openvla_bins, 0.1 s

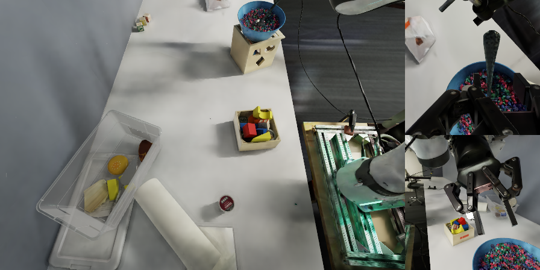R 271 -471 598, 9 -30 95, 76 63 13, 45. Camera 627, -2 -45 -89

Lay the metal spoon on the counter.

128 126 135 128 128 128 129
